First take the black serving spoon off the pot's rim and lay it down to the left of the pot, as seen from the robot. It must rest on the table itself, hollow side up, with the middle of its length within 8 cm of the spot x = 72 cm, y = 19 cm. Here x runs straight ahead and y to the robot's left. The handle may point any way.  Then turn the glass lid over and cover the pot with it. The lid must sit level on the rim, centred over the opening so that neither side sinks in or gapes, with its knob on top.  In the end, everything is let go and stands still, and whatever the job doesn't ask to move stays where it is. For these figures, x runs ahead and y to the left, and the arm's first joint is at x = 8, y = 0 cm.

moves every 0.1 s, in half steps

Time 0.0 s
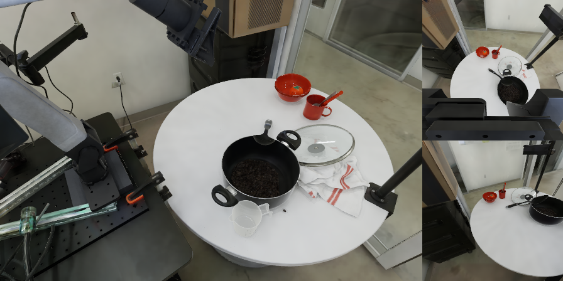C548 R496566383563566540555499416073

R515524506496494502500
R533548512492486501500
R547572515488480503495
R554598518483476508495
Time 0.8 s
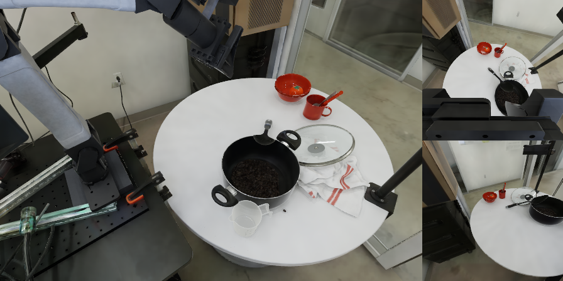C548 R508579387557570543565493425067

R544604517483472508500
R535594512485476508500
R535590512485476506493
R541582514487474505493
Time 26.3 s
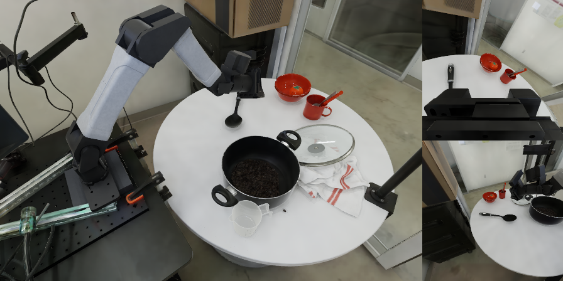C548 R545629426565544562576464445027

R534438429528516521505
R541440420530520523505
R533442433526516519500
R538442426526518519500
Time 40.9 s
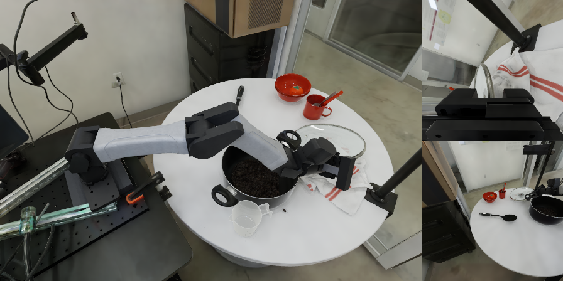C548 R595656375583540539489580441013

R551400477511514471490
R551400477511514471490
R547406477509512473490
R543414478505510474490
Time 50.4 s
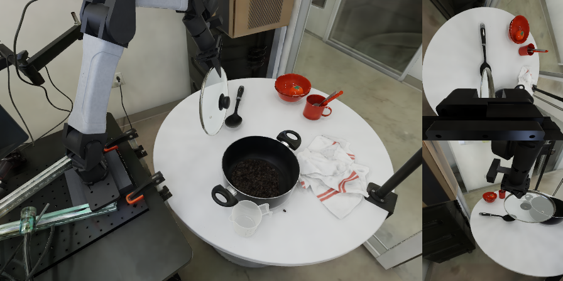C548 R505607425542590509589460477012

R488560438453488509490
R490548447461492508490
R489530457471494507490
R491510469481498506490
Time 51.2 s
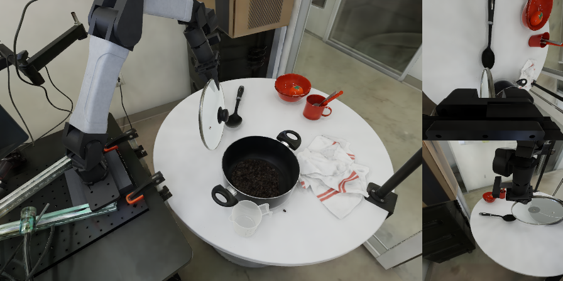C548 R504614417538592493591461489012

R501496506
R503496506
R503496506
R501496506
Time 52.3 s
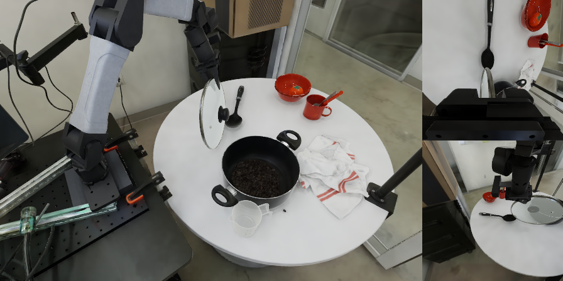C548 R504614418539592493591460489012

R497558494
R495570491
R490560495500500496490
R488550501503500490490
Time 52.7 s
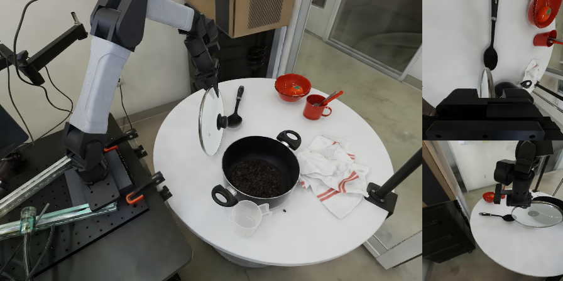C548 R503622416538592492592461490012

R475534505502502480490
R463520510503502470490
R457510510504506462490
R451508507510508461490
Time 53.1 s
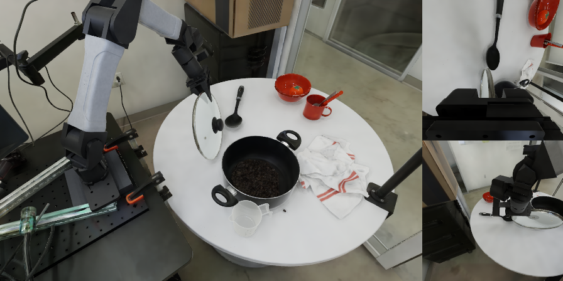C548 R496626417551585488585448496012

R455508503516514461490
R458506502520516460490
R462506500522518460490
R462506498524518460490
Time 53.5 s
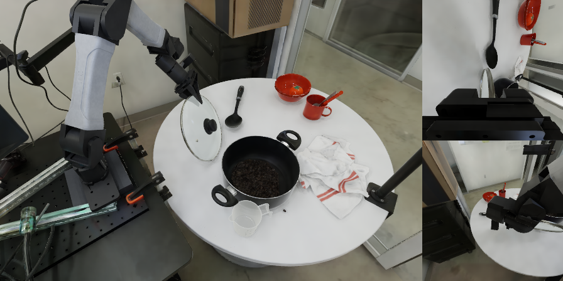C548 R488629417567573487573432493012

R464506498526518461490
R464508498526516461490
R466508498524514460490
R472510495520512462490
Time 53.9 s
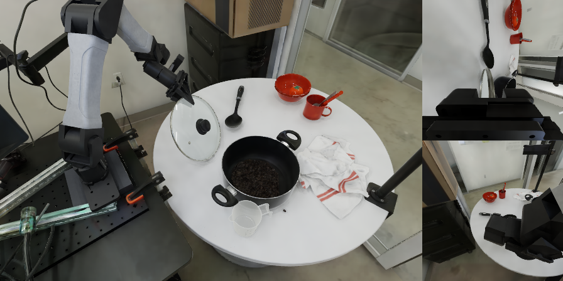C548 R480630418578562489560422482012

R479512490514512465490
R486516482507510471490
R490516477503508476490
R490516477502506478490
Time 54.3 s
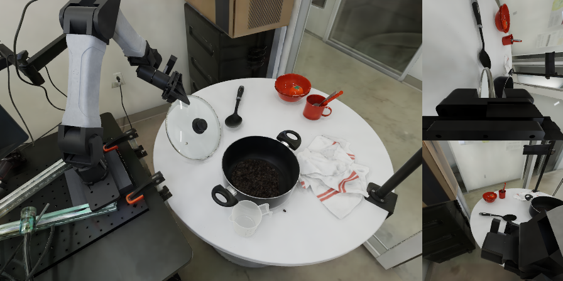C548 R477631419585552490549416476012

R490516477500506480490
R488516477500504480490
R490516477498504482490
R494512477497504488490
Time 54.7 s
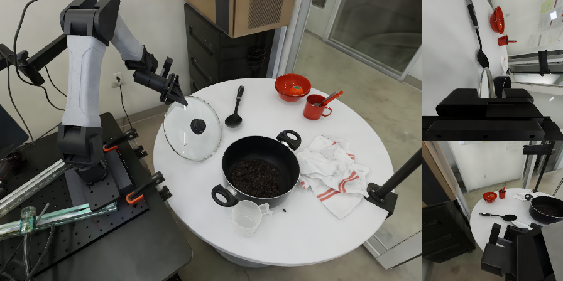C548 R475632419589545490542413474012

R498510478497504492490
R500508480
R502508480
R502508480
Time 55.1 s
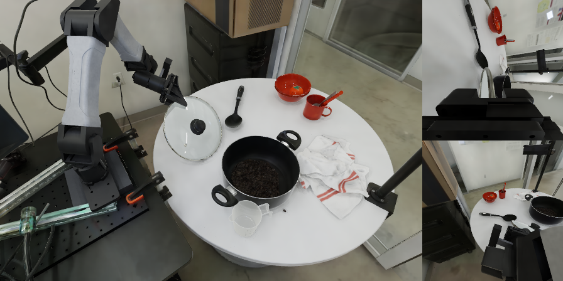C548 R475633419589544490540412472012

R502508480494500497490
R502508482494500499490
R502508482
R501506488
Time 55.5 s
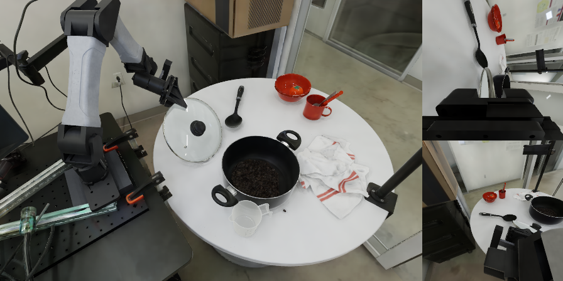C548 R475633417590543489539412474013

R501504494
hold
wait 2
R489514507499500506490
R478526514501500514490
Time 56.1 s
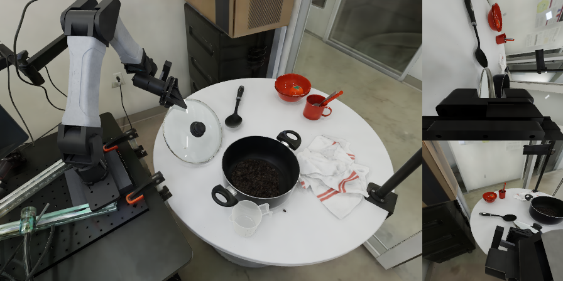C548 R475634416590542488539411475013

R472538519504500523490
R465548526507500531490
R459556530510502537514
R454568533513502546507
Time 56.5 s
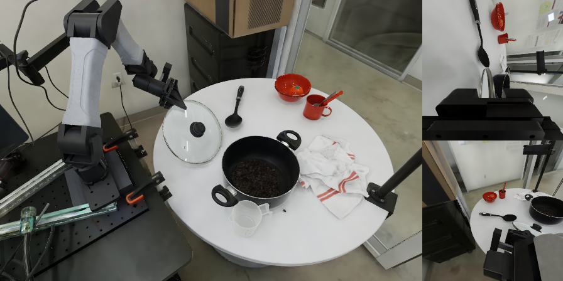C548 R473636417588545487542412478019

R450580535514504554516
R450580533515504552500
R454578531515504550515
R459574530515504548507
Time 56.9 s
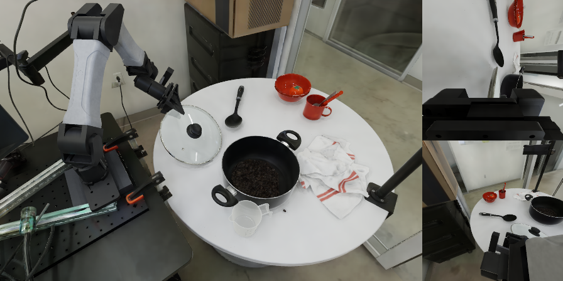C548 R469645419579560488556421477036

R463574530515504544514
R462572534516504540508
R464568536516504538515
R464562538516504538508
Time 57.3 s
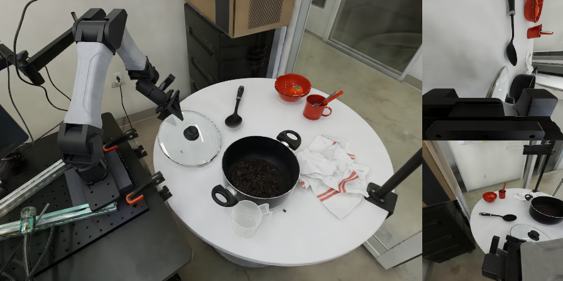C548 R465654419571569487565428477055

R466556539517504534514
R466552539517504532507
R466552535515504526506
R466552533516504524500
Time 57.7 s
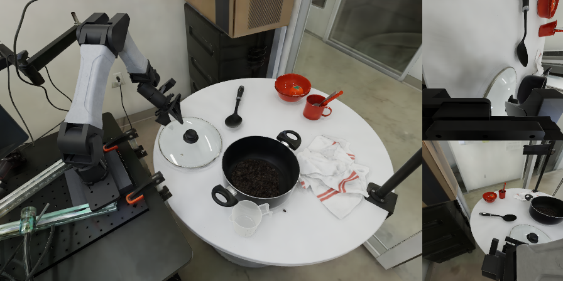C548 R463660421566574488571433476067

R471540531514504520500
R475526532514504518500
R481514532514504516500
R481512532515504514500
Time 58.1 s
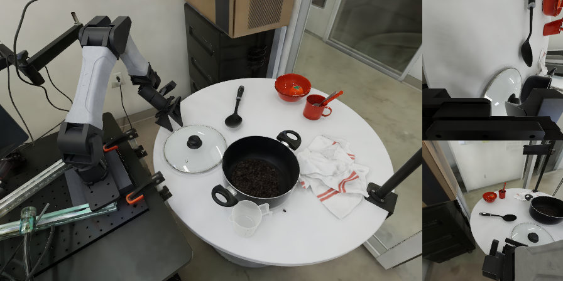C548 R462662421565575488572435475067

R473504529514504516500
R465496530514504516500
R457482528512504515500
R449466529512504515500
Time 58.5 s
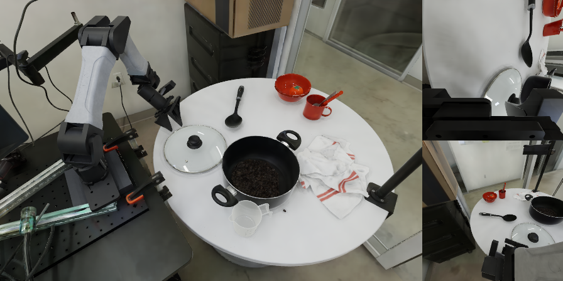C548 R461662421565575488572435476067

R453442527515506526500
R461420528520508538500
R475404526523512551500
R482404516522512561500
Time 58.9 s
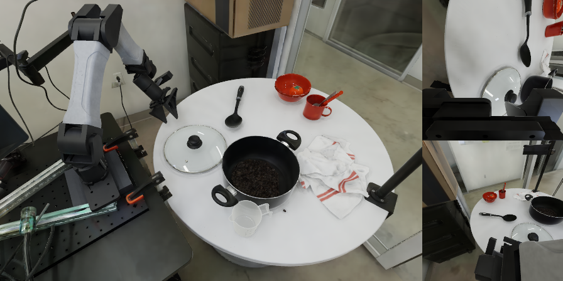C548 R458652424556582491578444472067

R501424490515510566506
R509444469511506570506
R519468454507502567507
R521480454509498563500
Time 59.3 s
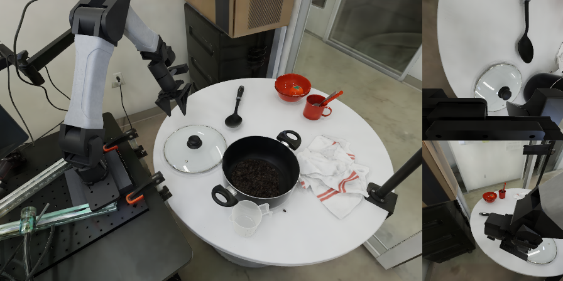C548 R467644418534594490586465464073

R520486462512496558500
R502484484513496544500
R498480496516494538500
R498478500517496532500
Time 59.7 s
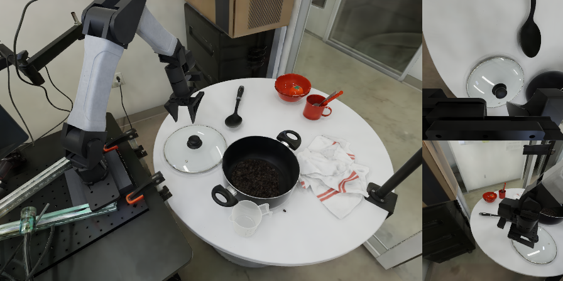C548 R473645411518598489591479463073

R500478502519496532500
R504476502517500528500
R506476505518500524500
R501474512518500522500
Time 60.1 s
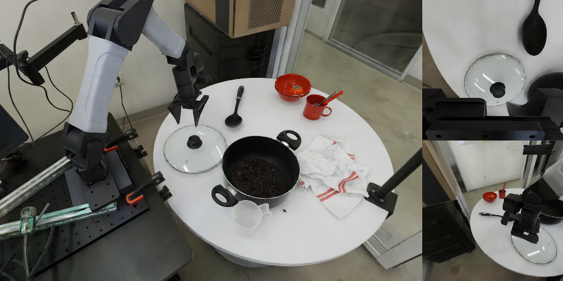C548 R476645407510599490592487463073

R498474518518500520500
R498474520518500518500
R502474522518502518500
R504476523520502516500
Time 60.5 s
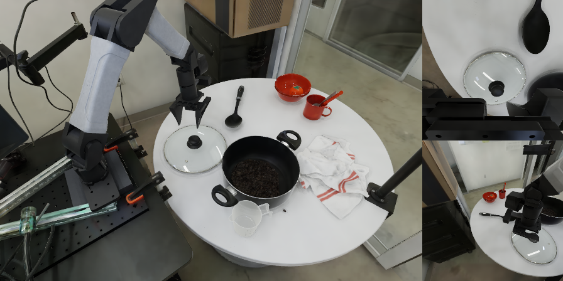C548 R478645406506599491593491464073

R499476526519502514500
R493478525517502514500
R491478529517502512500
R491480531517502512500
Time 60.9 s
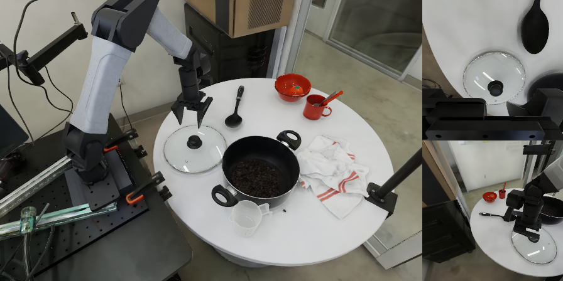C548 R479644405504600491593493464073

R491480529517502510500
R491480529517502510500
R491482525515502510500
R496482522514502505500
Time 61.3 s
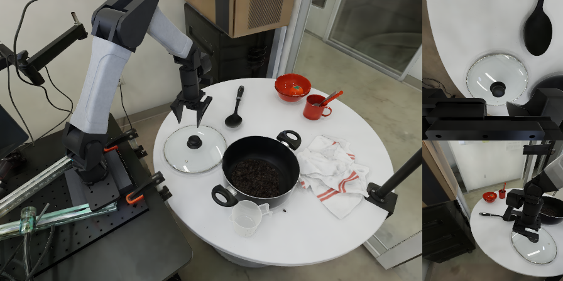C548 R478644407501600495593498463073

R498484518510502503500
R499488512506502501500
R499496506
hold
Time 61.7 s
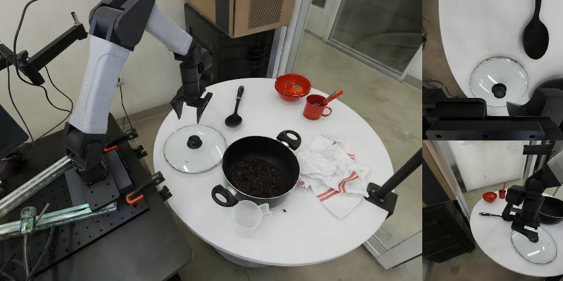C548 R478642409500600499593500463073

R498502496
R498502496
R498502496
R498502496
R498502496
R498502496
R498502496
R498502496
R511516473498504500500
R523528452496508502500
R526554444496510502500
R529574455498508500500
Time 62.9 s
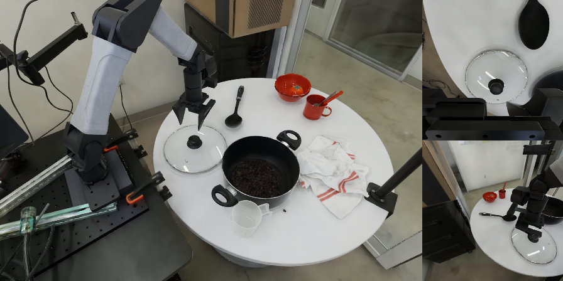C548 R480644402497600496590501457073

R520590480
R509608495
R500604496500492500500
R497588494498492502500
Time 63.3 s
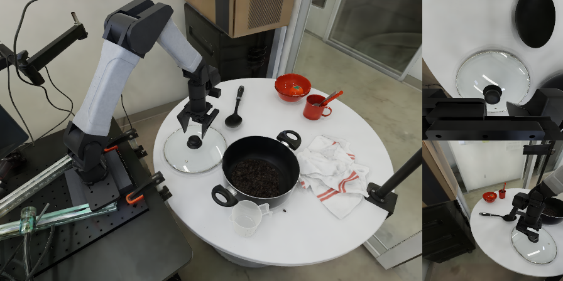C548 R482654401498600497589501455073

R497560494500492500500
R500544498500492500500
R498538496500492500500
R495536493498492502500
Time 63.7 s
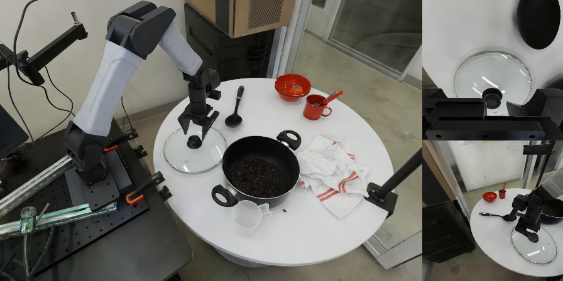C548 R482656402499600499589500455073

R495536491498492502500
R493536489496492502500
R493532489496494502460
R493522491496496502460
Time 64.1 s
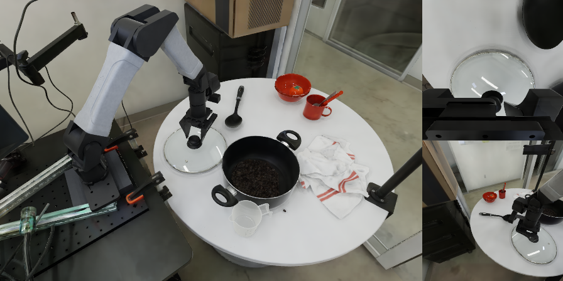C548 R482660401498600497590500457051

R496508496498498500460
R500502500500500500460
R500502500500500500460
R500502500500500500460
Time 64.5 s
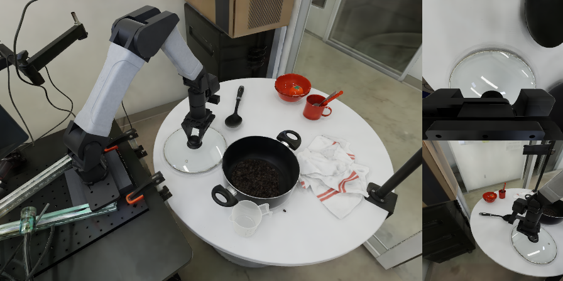C548 R482660400498600497590500457042

R495474508
R492446517
R490414517
R492382523
R494346523
R501356524504502496490
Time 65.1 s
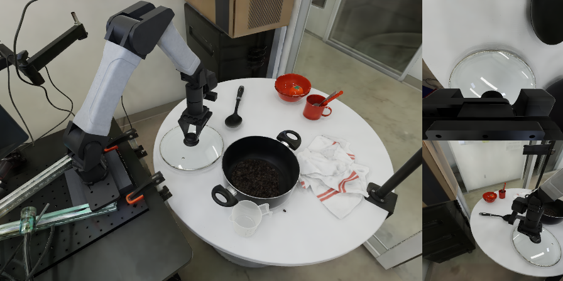C548 R479654400496600494591501459042

R509344529509504495490
R507342525507504495490
R500332516504504498490
R497358510
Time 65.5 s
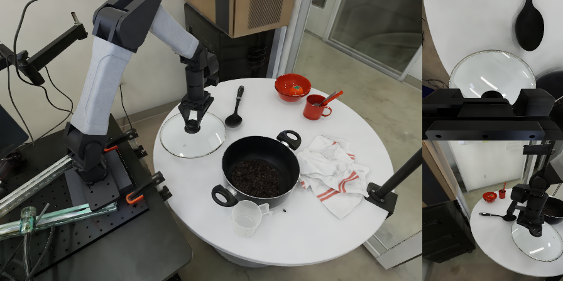C548 R481640403498600496591500459042

R495358508502506498490
R494358503
R514366483502504498490
R538372468504502498490
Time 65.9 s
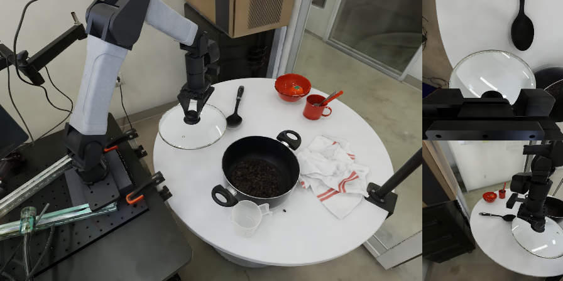C548 R482630404497600495591501460042

R540388466
R557406454504500496490
R564420446505498494490
R568424445505494494490
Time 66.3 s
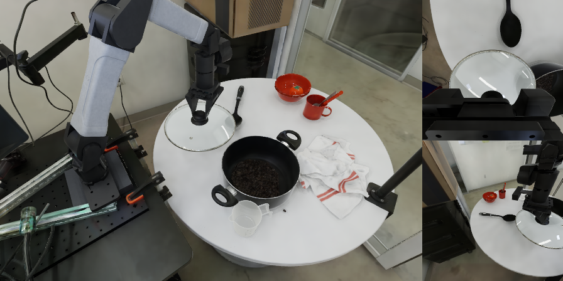C548 R490627397495600496591502459042

R574426445505492494490
R580428446505492494490
R580432446505490494490
R576442444502490496490
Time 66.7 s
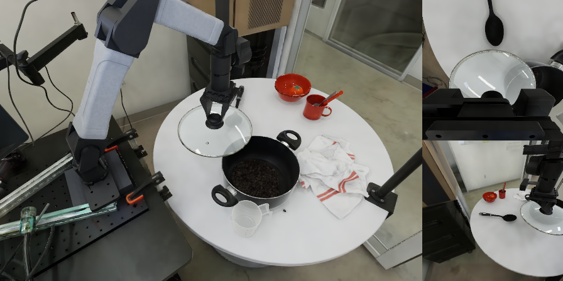C548 R503623388498600499592501461042

R569454441500490500490
R565464438498490502490
R565468438498490502490
R567466439498492502490
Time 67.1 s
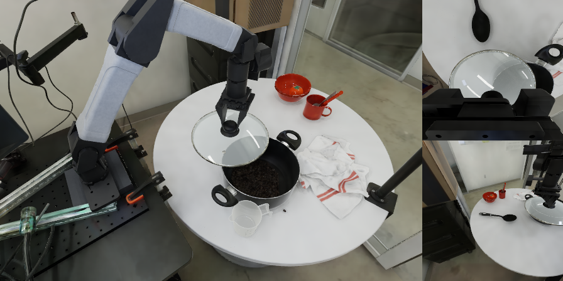C548 R515623379498600499593501463042

R560464448498492500490
R562464450498492500490
R562464448498492500490
R542462460498492502490
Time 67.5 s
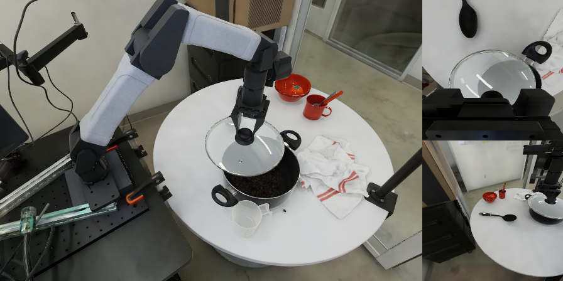C548 R526625372499600500594501466042

R545464454498494500490
R543462452498494502490
R538462462
R538468464
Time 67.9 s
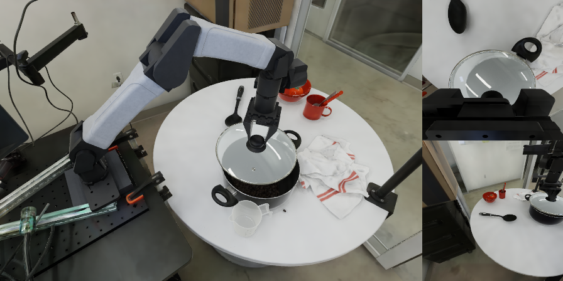C548 R534627367498600500595501468042

R528472467
R521474470498496502490
R517472474
R510472481
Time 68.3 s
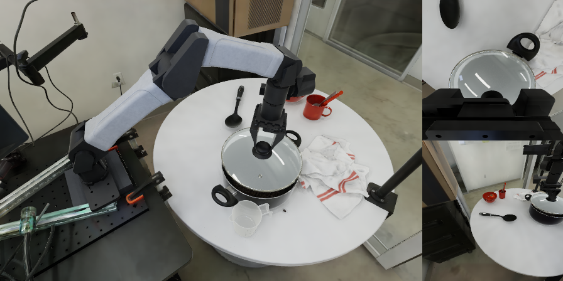C548 R537630364497600499595503470042

R505470486
R503470490
R503472492
R505476492
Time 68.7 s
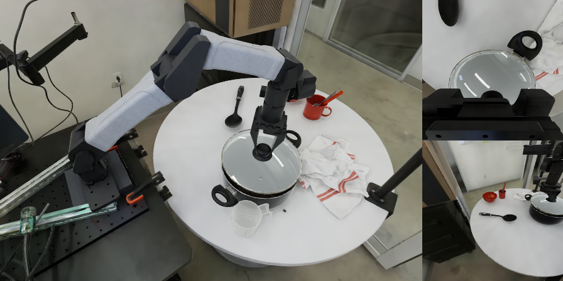C548 R538631363496600499596503471042

R501482492
R501482492
R501480492
R503474492
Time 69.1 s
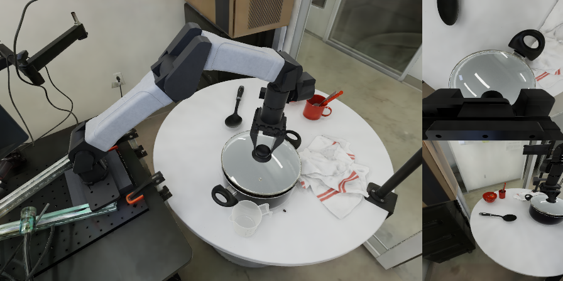C548 R537632363496600499596504471042

R503472492
R503470492
R503470492
R503472492
R505472494
R504472496
R504474498
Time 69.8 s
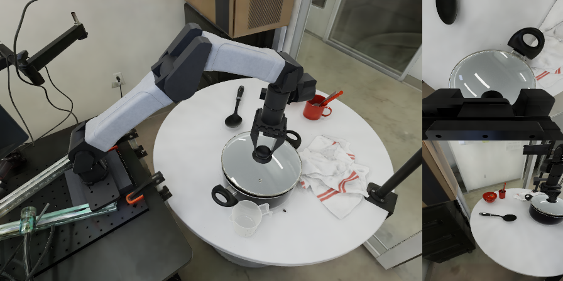C548 R537632362496600499595504471042

R504474500
R506476501
R506478501
R506480503
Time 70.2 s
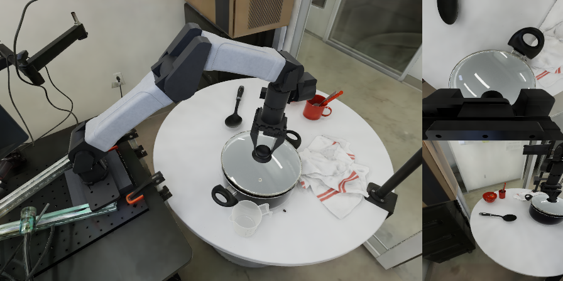C548 R537632362495600499595504471042

R506482501
R506484501
R506486501
R504490500
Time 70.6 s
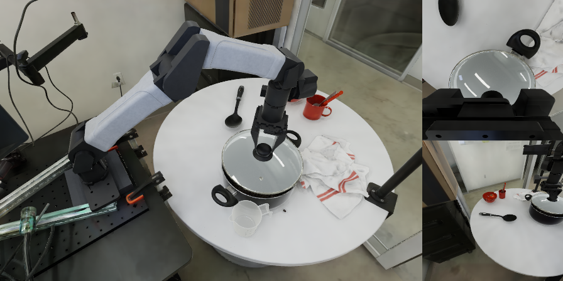C548 R538630362497600499596503471042

R502496500
hold
R500504500
R500504500
R500504500
R500504500
R500504500
R500504500
R500504500
R498504500
R496510498
R493518493
R493522493
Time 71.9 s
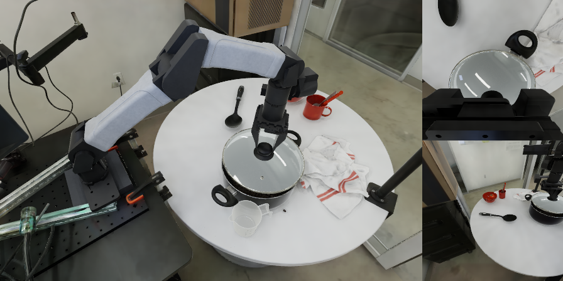C548 R538629362497600499596502471042

R489528493
R495526493
R500524496
R502522496
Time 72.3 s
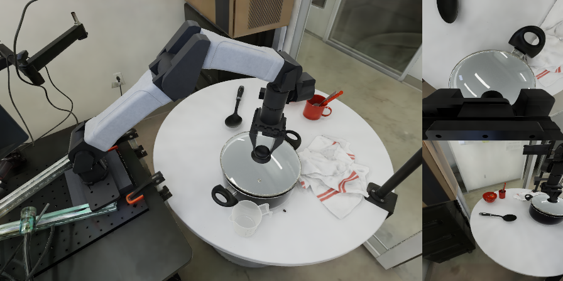C548 R537632362496600498596503471042

R502524496
R499528494
R497530494
R497528494
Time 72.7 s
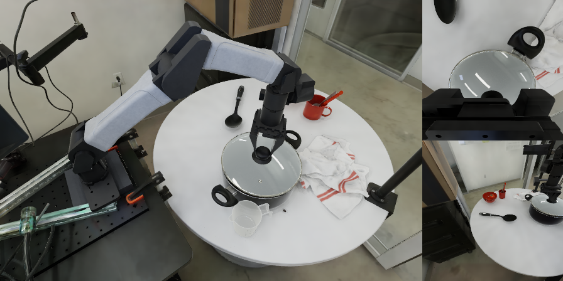C548 R537633362497600499596502471042

R497524494
R497520494
R497520494
R497520494
R497520494
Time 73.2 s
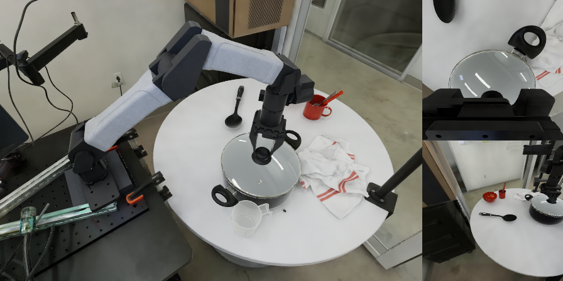C548 R537634361497600498596502471042

R496518496
R498512498
R496510500
R496510500
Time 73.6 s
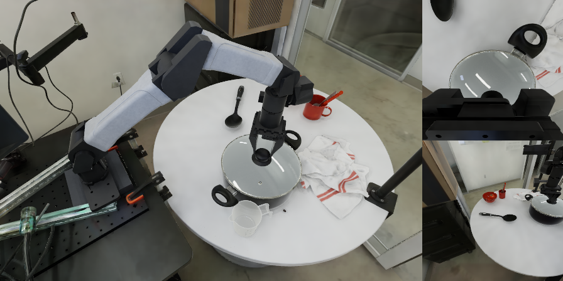C548 R537634361498600498596501470042

R496510500
R496510500
R496510500
R496508500
R496508500
R496508500
R496508500
R496508500
R496508500
R496506498
R498506498
R498506498
R498506498
R498506498
R498506498
R498506498
R498506498
R498506498
R494506497
R488508497
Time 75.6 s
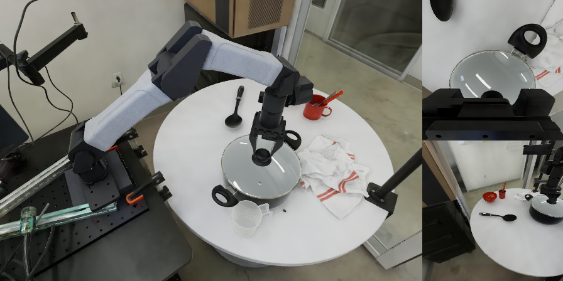C548 R537635361498600498595501470042

R493510493
R499510490
R505510492
R509508495
